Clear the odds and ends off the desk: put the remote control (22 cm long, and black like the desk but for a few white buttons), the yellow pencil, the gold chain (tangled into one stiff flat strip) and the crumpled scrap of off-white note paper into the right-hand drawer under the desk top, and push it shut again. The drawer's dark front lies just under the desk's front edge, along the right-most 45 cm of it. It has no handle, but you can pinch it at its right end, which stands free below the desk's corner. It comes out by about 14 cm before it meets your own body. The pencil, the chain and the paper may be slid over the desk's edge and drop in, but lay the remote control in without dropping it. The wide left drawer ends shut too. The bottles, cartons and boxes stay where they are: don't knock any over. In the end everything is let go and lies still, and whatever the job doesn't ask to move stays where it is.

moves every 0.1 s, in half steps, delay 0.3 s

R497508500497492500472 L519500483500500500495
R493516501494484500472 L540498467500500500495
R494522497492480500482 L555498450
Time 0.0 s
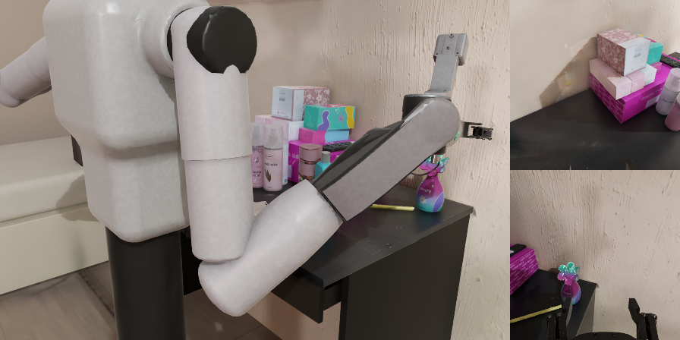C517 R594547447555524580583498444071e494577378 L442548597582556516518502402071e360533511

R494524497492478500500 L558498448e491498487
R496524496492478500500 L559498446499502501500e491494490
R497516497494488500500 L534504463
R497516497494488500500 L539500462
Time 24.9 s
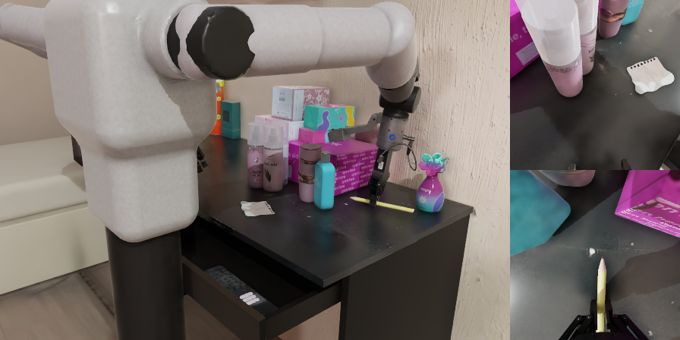C517 R572603498490599506556501583008e549505426 L464591537549586491492494400059e361499521

R498468480 L470502568503468506500
R502474485 L472502558503474506500e500488497
R503486494 L473502557501476504500e503488500
R501494499 L465504569501470504500
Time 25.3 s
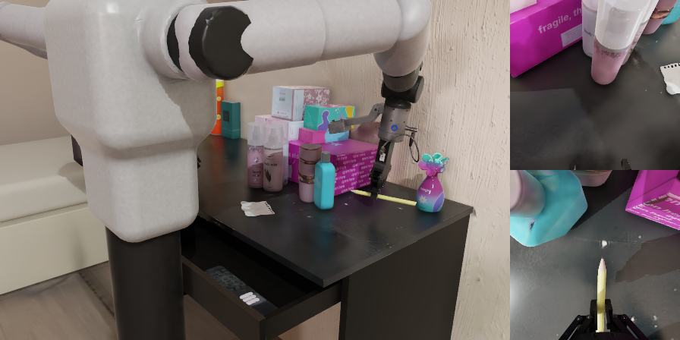C517 R572596494490599507556500583008e552500421 L459591548547588501512495401059e360498519

L472502558501474504500
R503498500 L473500557503474506500
L470500568503468506500
L476500557503476503500
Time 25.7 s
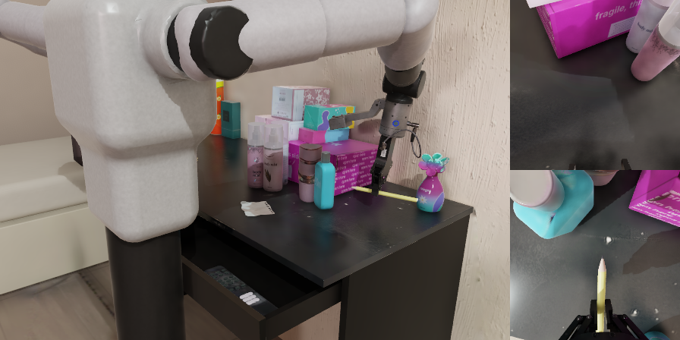C517 R572595493490599507556500583008e552498419 L454592558544589509530495405059e360498519

L476500554503478503500
L471502564501470504500
L470504568501470504500
L473506562500474503500
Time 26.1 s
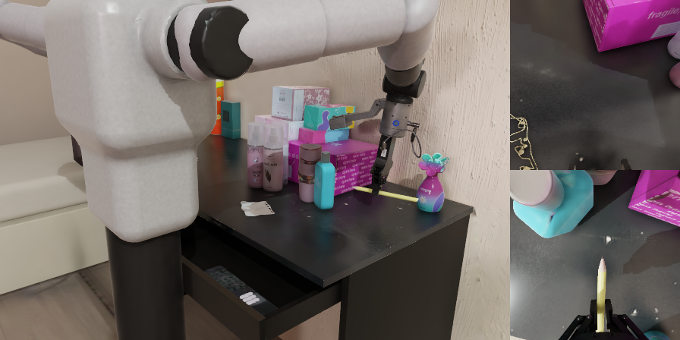C517 R572595493490599507556500583008e552498419 L449592569539590518547497412059e360498520

L475506553500480503500
L478506547503482503500e511496512
L483506537501486501500e511494512
L483508532500488503500
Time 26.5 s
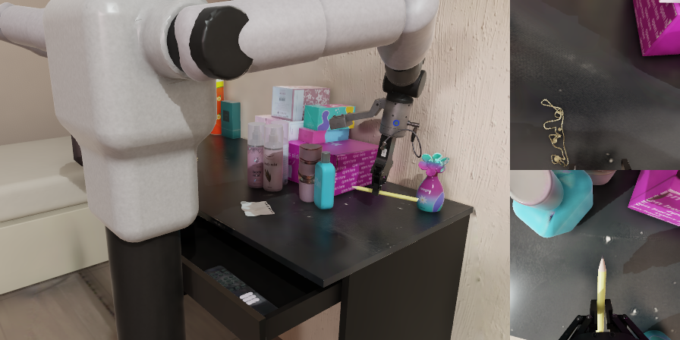C517 R572594493490599507556500583008e552498419 L444592580533591524563498422059e361499521

L486506529501490501500
L489506526501492501500
L488506522500494500500
L489506518500494500500
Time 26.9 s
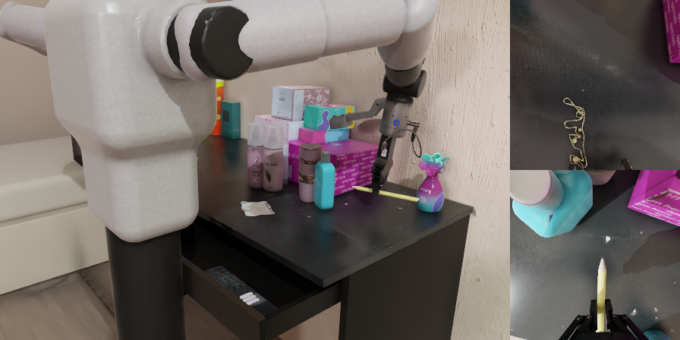C517 R572594493490599507556500583008e552498419 L441593585530591528569499428059e363499523

L489506518501494501500
L492506515
L492506515500496500500
L491506517500494500500
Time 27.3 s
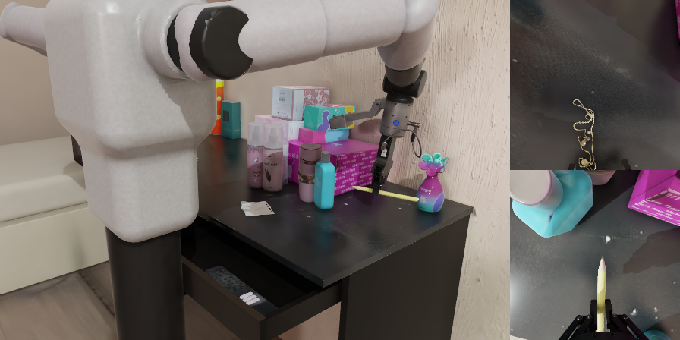C517 R572594493490599507556500583008e552498419 L440594588529591529571500430059e363500524

L491506517
L491506517
L492504512
L494502508
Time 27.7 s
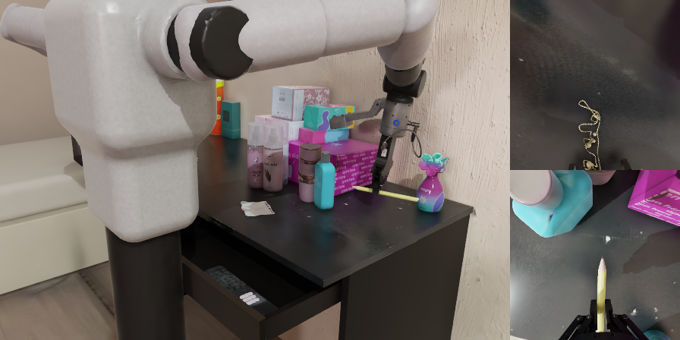C517 R572594493490599507556500583008e552498419 L439595590528591529573499432059e364500524

L497502506
L497502506
L498502504
L497502503
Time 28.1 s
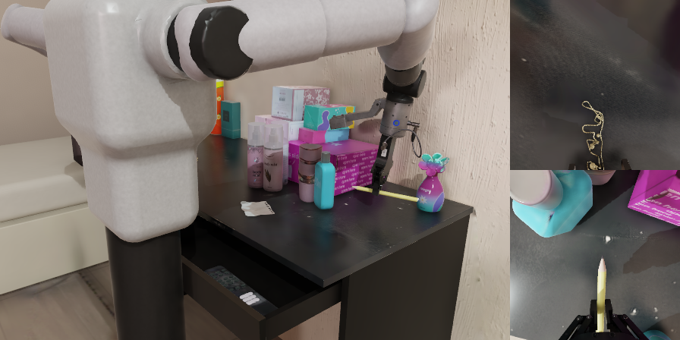C517 R572594493490599507556500583008e552498419 L438595591528591530573499432059e364500525

hold
hold
hold
hold
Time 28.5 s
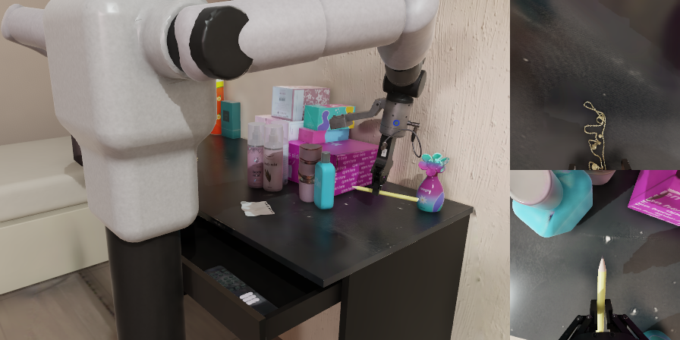C517 R572594493490599507556500583008e553497417 L438596592528591530573500432059e365501526

R498498477 L512514513500498500500
R495498453 L524530527
R489498434 L528534526
R482498430500502500492 L523530522
R479498430 L520526522
R463500442500502500492 L514518512
R447502451500504500492 L504512502
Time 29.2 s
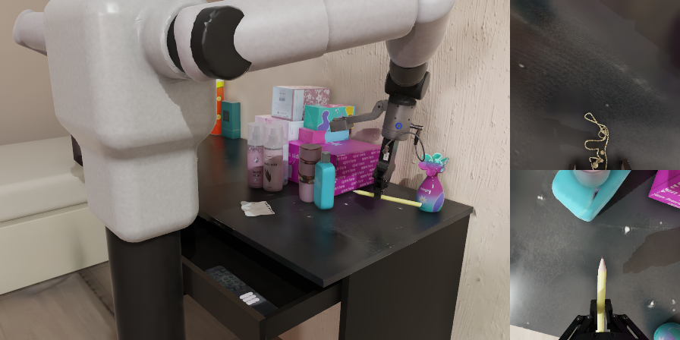C517 R570594482490599507557500582008e555494408 L442601597527591530574500433059e369504530

R437502454e507510439 L499508499
R434502466500504503492e507518451 L500508500
R424504482501504504492 L501506499
R421506488501502501492 L501506499
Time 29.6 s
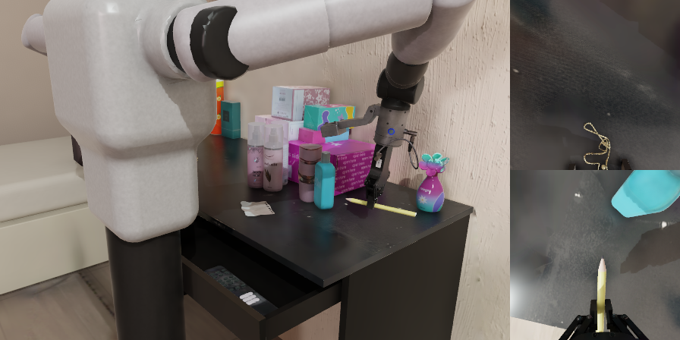C517 R562595471492599507559499580008e557491397 L444604599527591530574500433059e372506532

R449504492 L501504499
R451504493500502503492 L500504497
R439504493 L500506497
R420506489500502503492 L500506497
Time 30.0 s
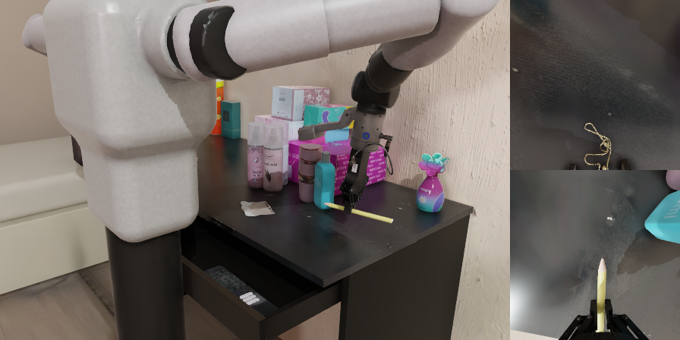C517 R549596467490599508562500579008e557493391 L444605599528591530574500433059e372506533

R449504492e503520492 L500506497
R449504492501500501492e505524493 L499508496499500501460
R437506493500504500492 L499508496499500501460
R419506487500502503492 L503508489497500500460
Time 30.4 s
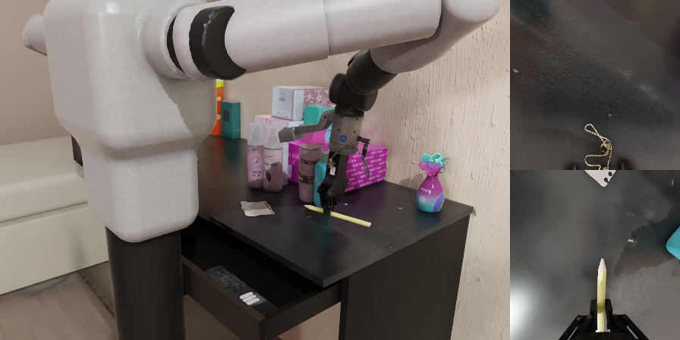C517 R538597466490599508564500577008e558495390 L444605599528591531574500433059e372506533

R448504493 L505502490497500500471
R448504493500500503492 L503502492497502500474
R437506493500504500492 L503504492497502500474
R419506487501502501492 L502504493500502500474
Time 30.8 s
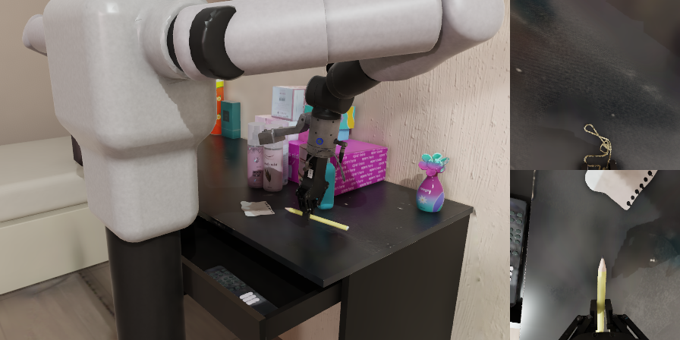C517 R526598464490599509566500575008e558500390 L443605600527591531575500434027e372506533

R447504492 L502504493
R447504492500500503492 L502506493
R435506491e500528524 L500506492
R416508487500500503492e497538530 L500506492
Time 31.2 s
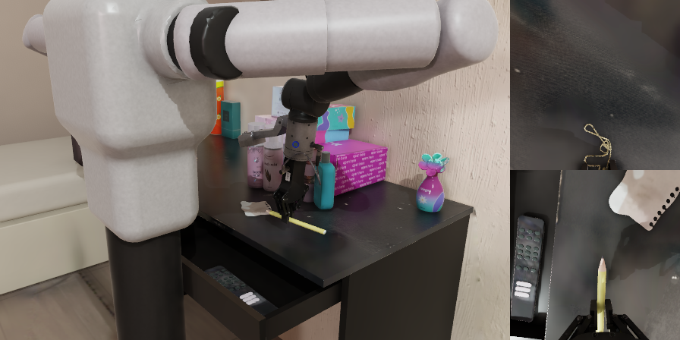C517 R515599462491599509569500573008e559505392 L444605600527591531575500433027e372506533

R448504493 L500506492
R447506489500500503492 L500506492
R437508484 L500506492
R420510478 L500506492
